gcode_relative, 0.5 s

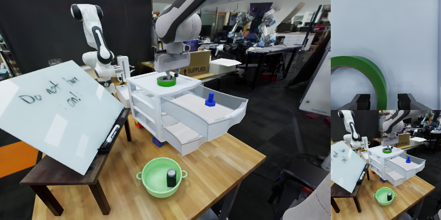R 649 -19 331, 0 0 -100, 11 -99 0, 31. Camera 74 387 536, 74 -45 -50, -54 -84 -3

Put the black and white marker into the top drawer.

G91 G1 X-23.0 Y50.6 Z42.2 A1.9 B-0.6 C-5.7 S32.4
